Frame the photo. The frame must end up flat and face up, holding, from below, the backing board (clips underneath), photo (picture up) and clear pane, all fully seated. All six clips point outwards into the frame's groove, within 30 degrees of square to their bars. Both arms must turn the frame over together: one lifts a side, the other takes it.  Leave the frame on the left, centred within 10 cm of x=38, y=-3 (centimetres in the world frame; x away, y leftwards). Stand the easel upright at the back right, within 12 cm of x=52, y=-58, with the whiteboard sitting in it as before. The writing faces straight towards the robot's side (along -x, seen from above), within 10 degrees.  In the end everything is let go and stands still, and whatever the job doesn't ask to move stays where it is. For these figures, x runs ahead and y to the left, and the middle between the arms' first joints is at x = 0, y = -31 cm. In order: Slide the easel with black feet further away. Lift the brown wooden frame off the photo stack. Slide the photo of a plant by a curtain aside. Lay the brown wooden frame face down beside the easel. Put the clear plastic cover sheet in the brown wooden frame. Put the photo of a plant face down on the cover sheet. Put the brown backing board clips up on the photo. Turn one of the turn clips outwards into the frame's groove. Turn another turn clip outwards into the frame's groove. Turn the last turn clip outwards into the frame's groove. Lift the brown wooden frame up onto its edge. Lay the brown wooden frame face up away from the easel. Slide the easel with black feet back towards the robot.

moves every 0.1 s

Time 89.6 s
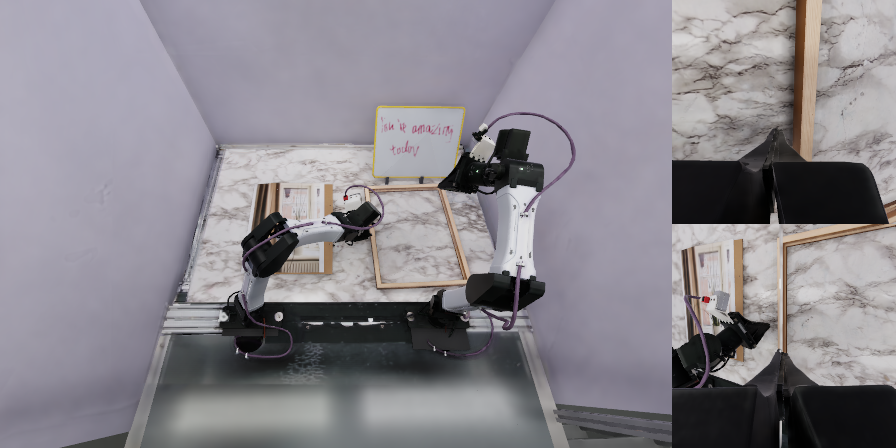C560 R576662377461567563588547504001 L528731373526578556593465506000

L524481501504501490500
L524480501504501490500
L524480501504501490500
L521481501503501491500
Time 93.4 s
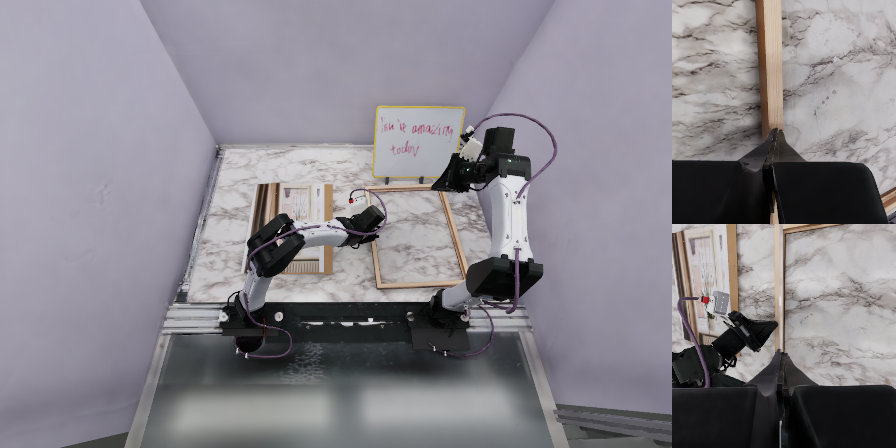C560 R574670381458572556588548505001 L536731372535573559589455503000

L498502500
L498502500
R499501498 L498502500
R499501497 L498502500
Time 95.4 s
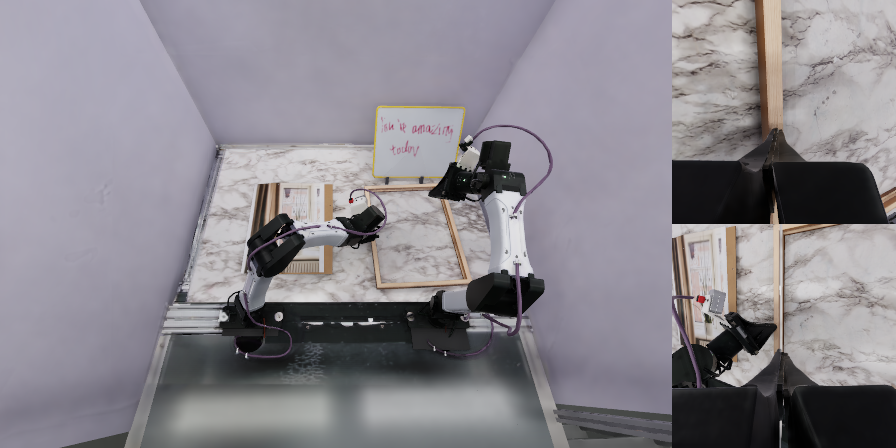C560 R573674378459568560587548505001 L536731372535573559589455503000

R506506497500500507500 L499502499
R506506499500498508500 L499502499
R504507498501496508500 L499502499
R509511499501495511500 L499501499
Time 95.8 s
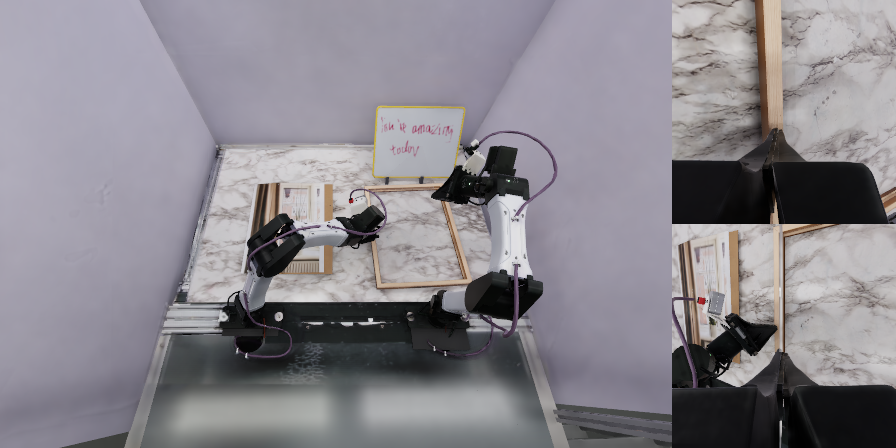C560 R576676378456565562585553504001 L536731372535573559589455503000

R514514499501495513500 L499501499
R519519499500495515500 L499502499
R520522500499495516500 L499501499
R519525501500494517500 L499502499
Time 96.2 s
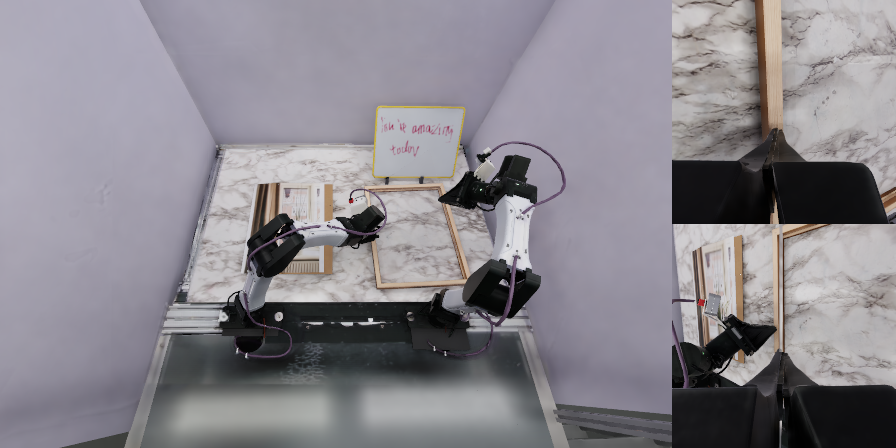C560 R584681378449560562578563503001 L536731372535573559589455503000

R519526500500494517500 L499501499
R519528499500495517500
R518529499500495517500
R517531498500495517500
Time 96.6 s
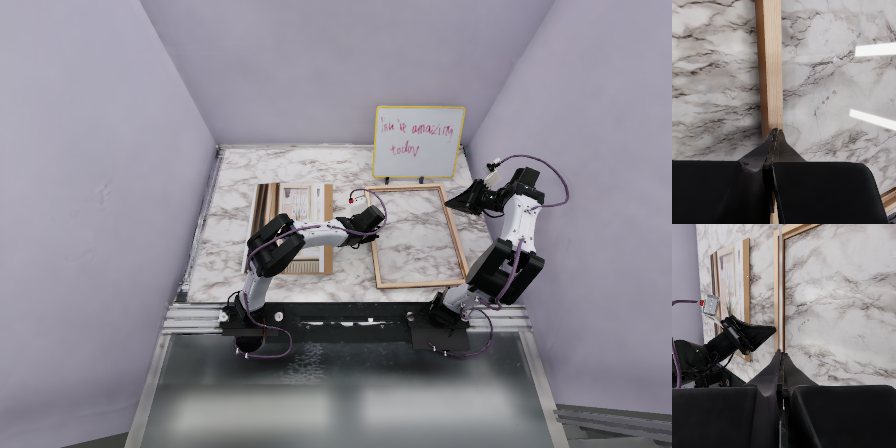C560 R592689379440551562567574504001 L536731372535573559589455503000

R517532497500496517500
R515533496500496517500
R514533495500496516500
R507524495500496512500
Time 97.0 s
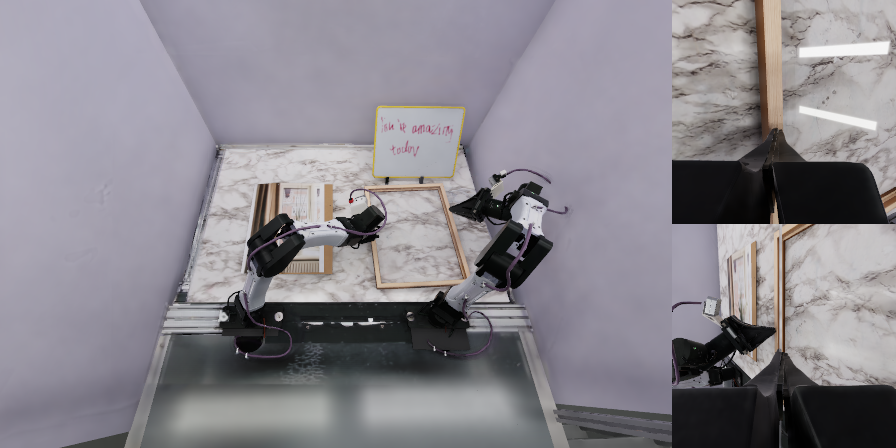C560 R599698379433541562555584503001 L536731372535573559589455503000

R505523495500496511500
R504520494499497509500
R504521494499497509500
R503520495499497509500
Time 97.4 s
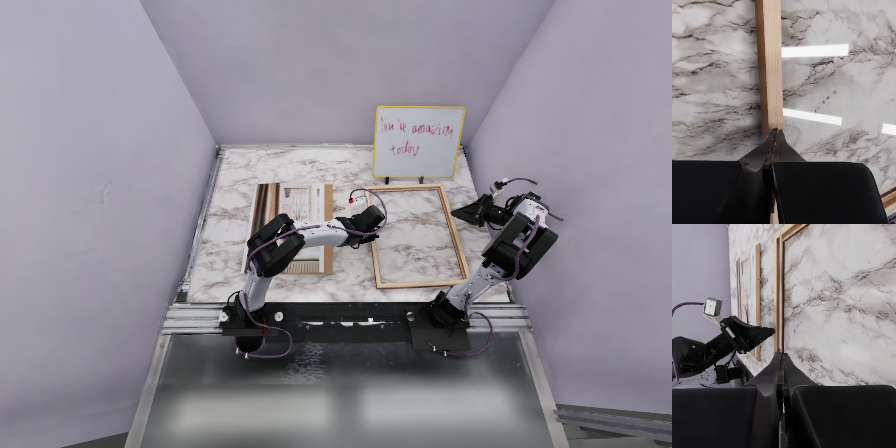C560 R602704379430535562547588503001 L536731372535573559589455503000

R502517496499497507500
R500513496499497506500
R502514496498497505500
R503517497498498506500
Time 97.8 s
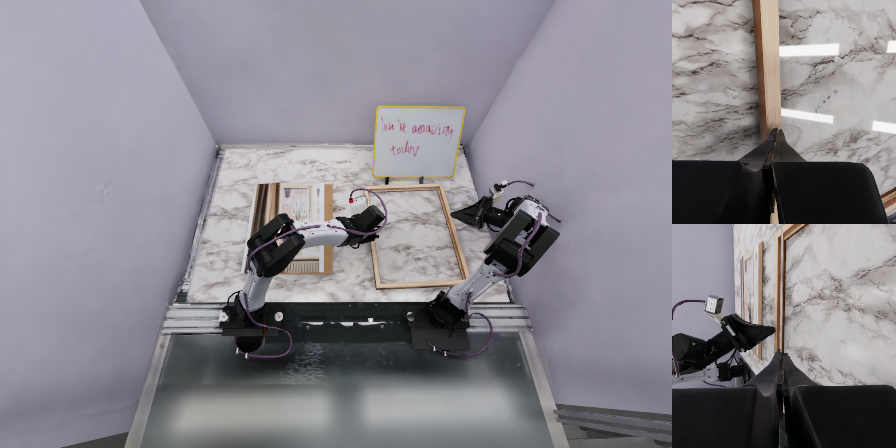C560 R602705379428533561545589504001 L536731372535573558590456503000

R503519498497498507500
R504521499497499508500
R505520500497499507500
R500500500500500500500
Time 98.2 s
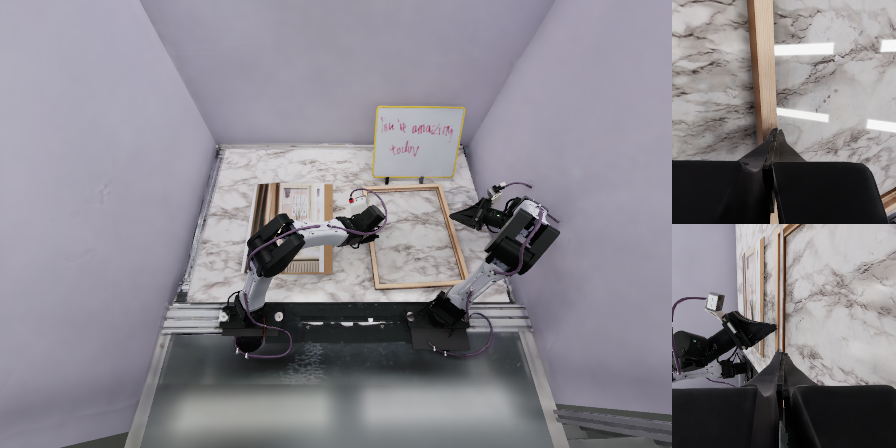C560 R601706378427533560543590503001 L536731372535574558590456503000

R500500500
R497496500
R499496500
R499495499
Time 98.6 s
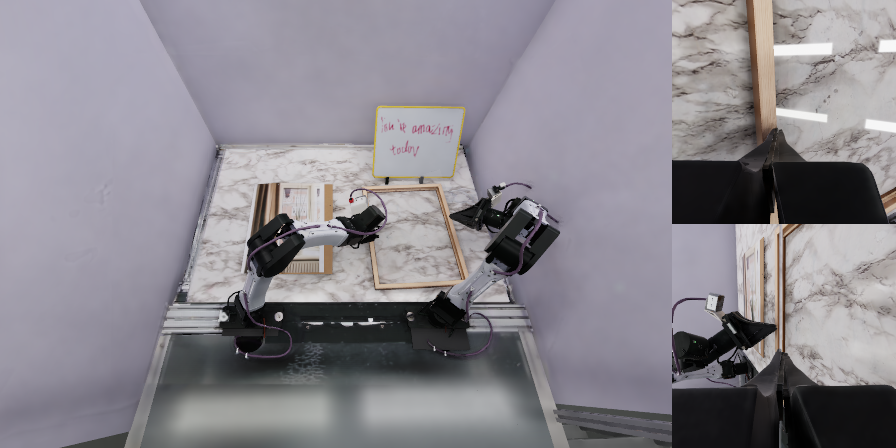C560 R602706378427533560543590503001 L536731372534574558590456503000

R499495499
R499495499
R499495499500500500525
R499495499500500500525
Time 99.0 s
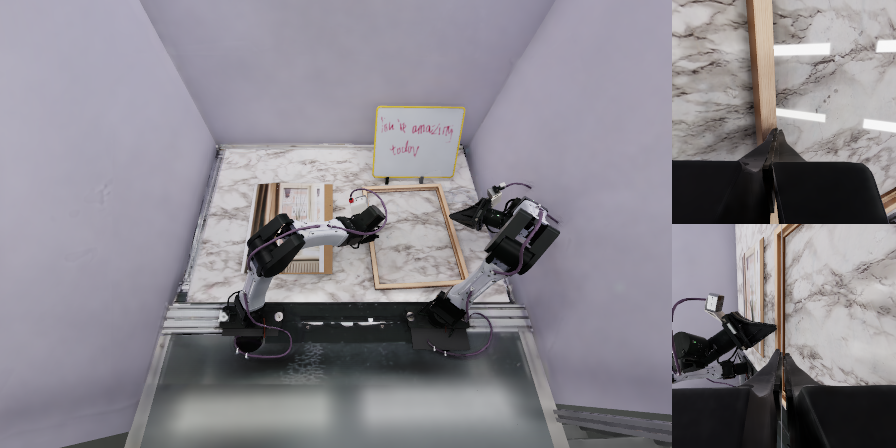C560 R602707378427533560543590502014 L536731372534574558590456503000

R499495499501500500521
R499495499
R499495499
R498496499
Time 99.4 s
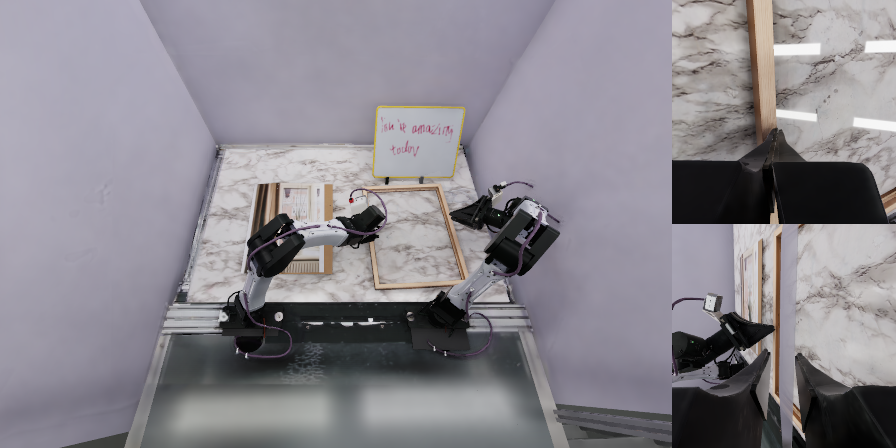C560 R602706378428533561545589504025 L536731372534574558590456503000

R499498499
R499503502501503501500
R499507505503505500500
R494512502503506500500
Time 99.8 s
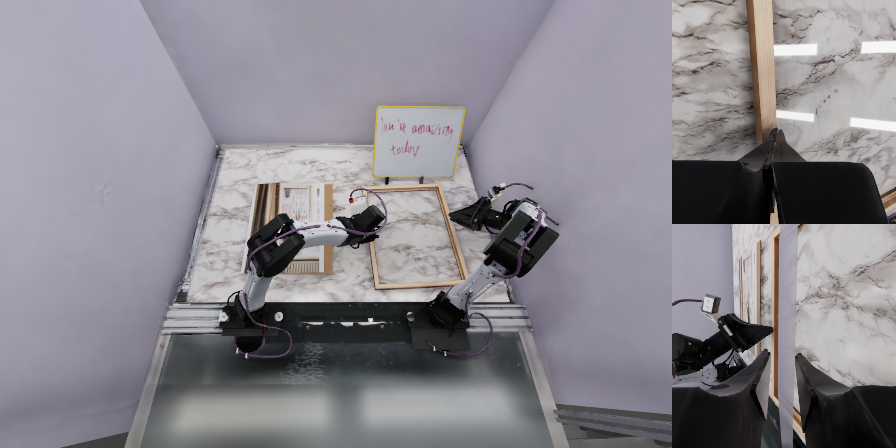C560 R601707378430534563545589503025 L536731372534574558590456503000

R492513501503506500500
R496518502503504499500
R501523505502502498500
R506528507502501497500
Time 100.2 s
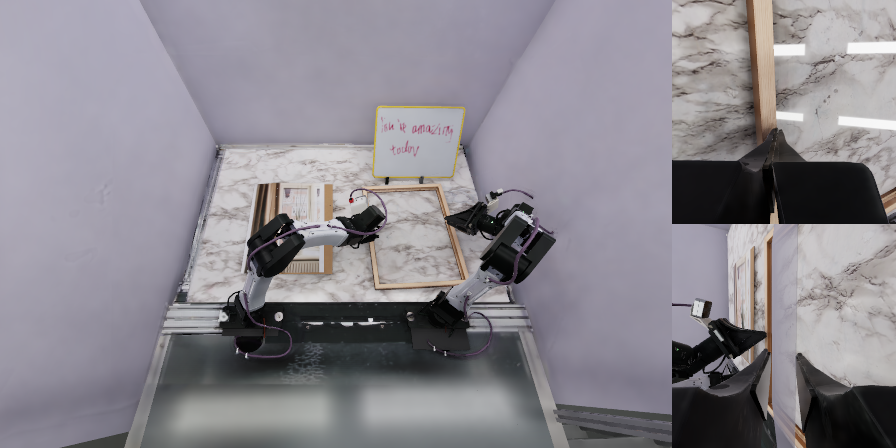C560 R600711377433533567548588504025 L536731372534574558590456503000

R508534506501500496500
R509541504499500494500
R510545503498501492500
R508545501498501488500
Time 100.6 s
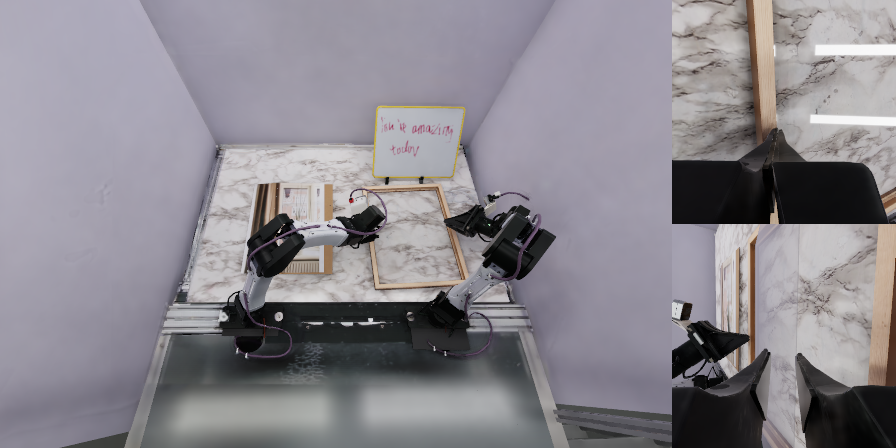C560 R602719378435536567552585504025 L536731372534574558590456503000

R507543501499501485500
R506540501499500484500
R505536501498500483500
R504529501498500483500
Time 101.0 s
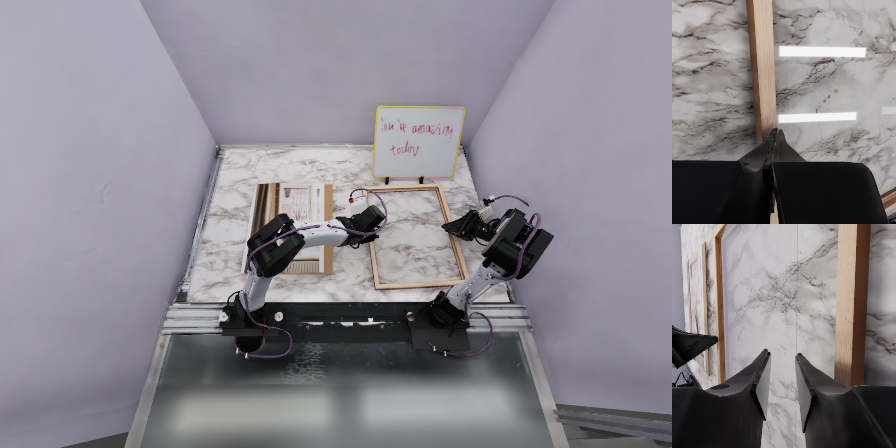C560 R603728378442545567563577503025 L536731372534574558590456503000

R504523501499500482500
R505517501500500482500
R505512501501500481500
R506510501501499480500
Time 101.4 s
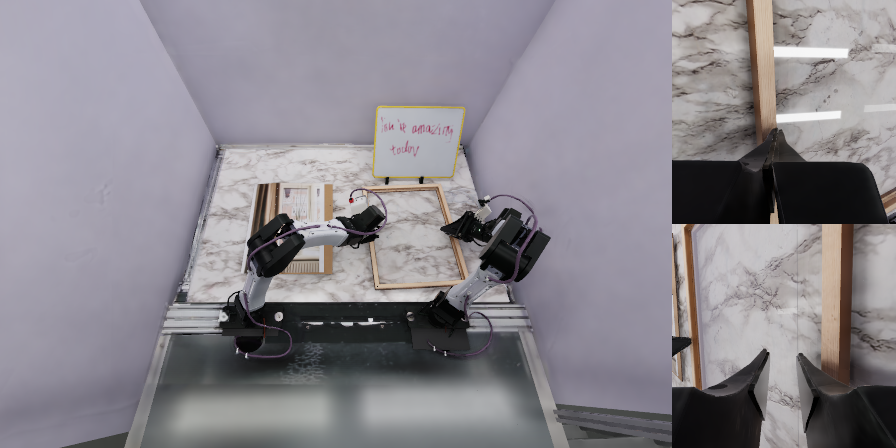C560 R604731378449553568573568503027 L536731372535574558590456503000

R507511501500499479500
R506510498499498480500
R504510496498498481500
R507504496498498483507
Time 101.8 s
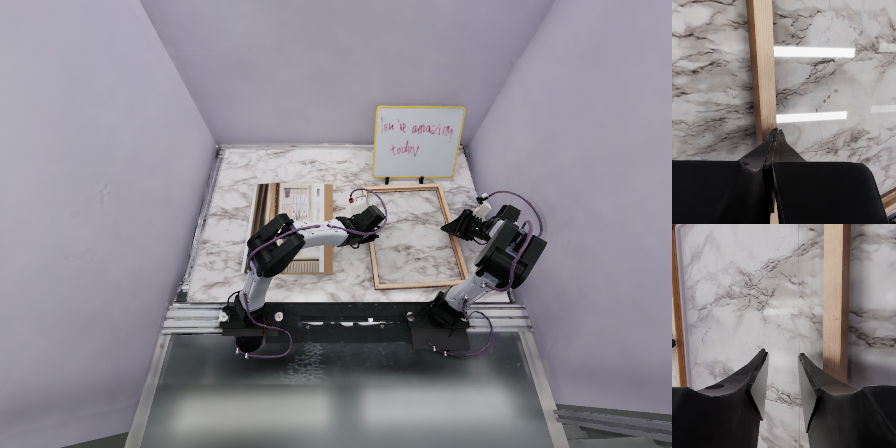C560 R604729378455558568581559503029 L536731372535574558590456503000

R510498496498498485500
R513493496497498488500
R515487498497498490500
R519480503500498490500
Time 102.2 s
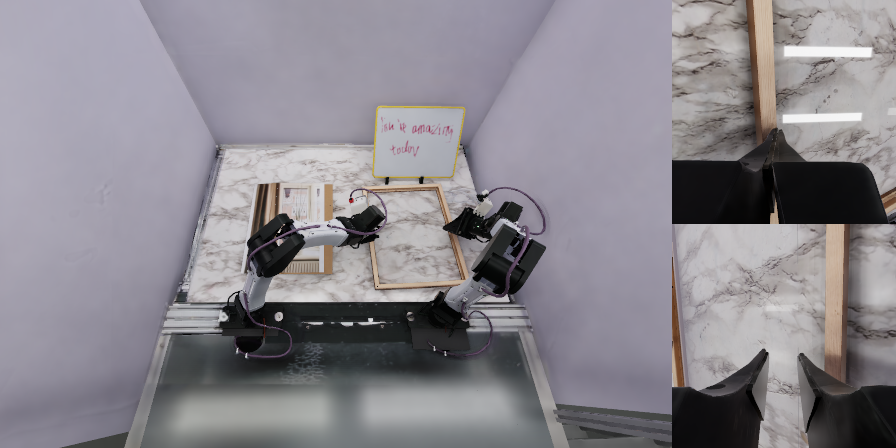C560 R605726377458562566584554503027 L536731372535574558590456503000

R521474506502499491500
R515480504502499493500
R512488502501500495500
R508497500499501497500
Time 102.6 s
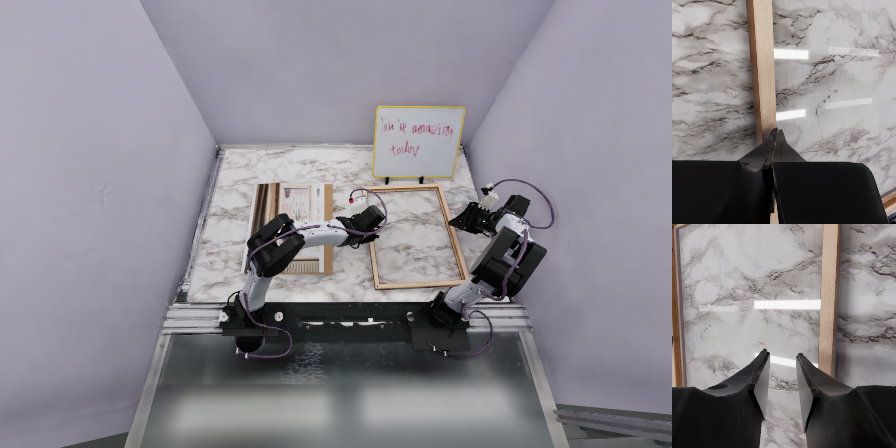C560 R607720378460562567587549506026 L536731372535574558590456503000

R508500500
R508500501
R509500502500501497500
R509500502
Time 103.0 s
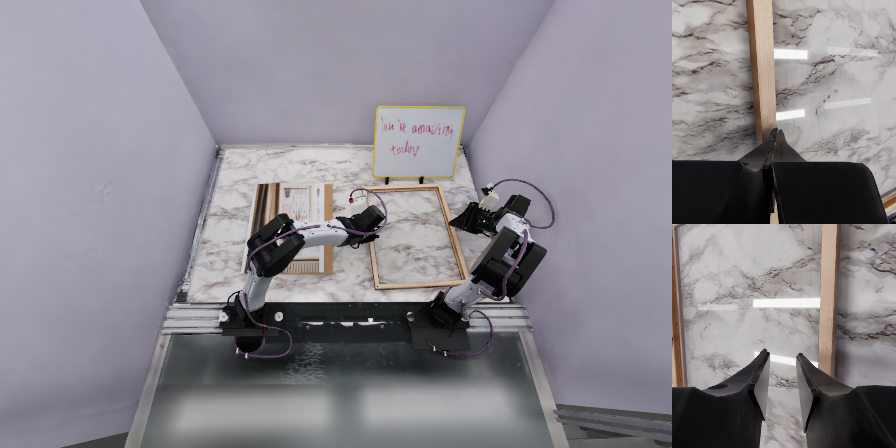C560 R608720378461563567587549506026 L536731372535574558590456503000

R507501502
R504502501
R501502501
R500502500
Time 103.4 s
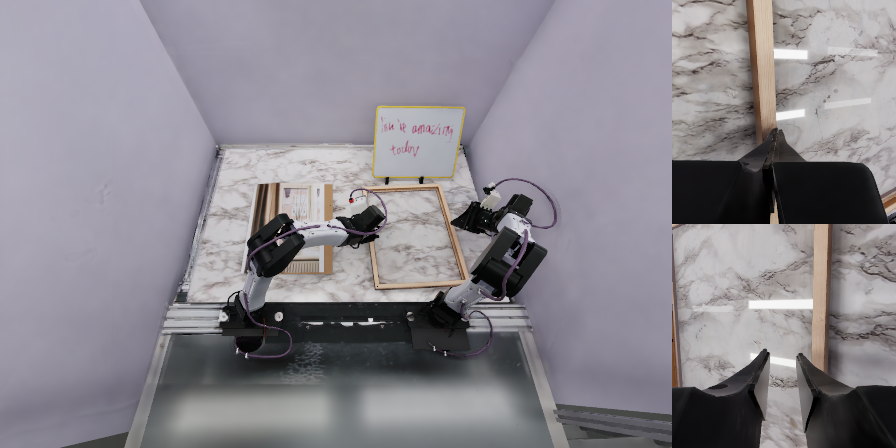C560 R609720378462563567588547505026 L536731372535574558590456503000

R500502500
R500502500
R500502500
R500502500
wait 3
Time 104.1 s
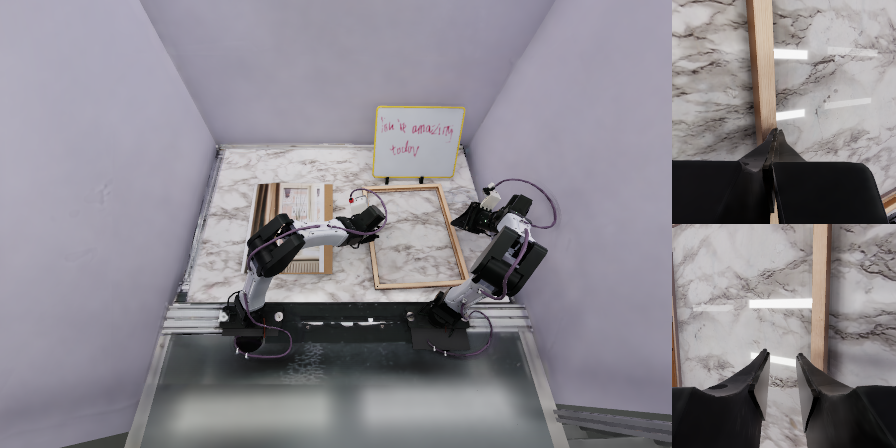C560 R609720378462564567588547505026 L536731372535574558590456503000

hold
R501502499498502500500 L496495498499499501500
R502504498495504501500 L492488496498499503500
R487502499492503499500 L491479496499500503500
R472500500490501498500 L491469496500502503500
R457497501488500497500 L491461496500503503500
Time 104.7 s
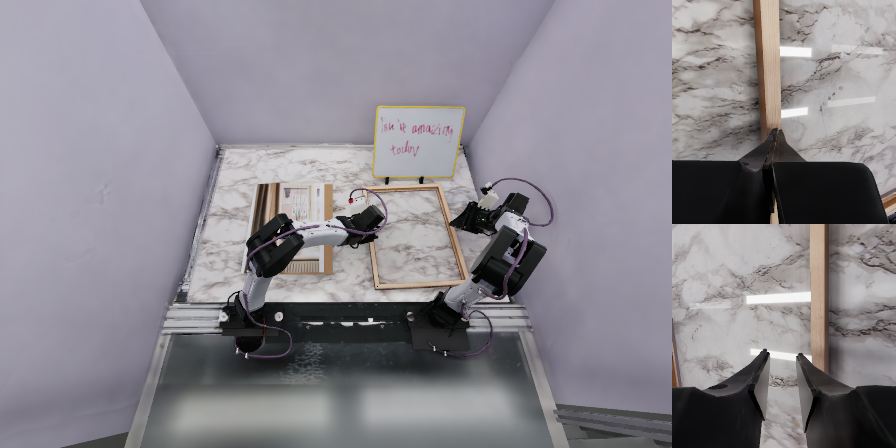C560 R607722379463568563589546502026 L534731371532576556591459504000

R463495500491499498500 L495461498501503501500
R464493499492501496514 L488460509503503501500
R465495497491503496500 L482454522506502499500
R458496498489503494496 L476448534508501498500
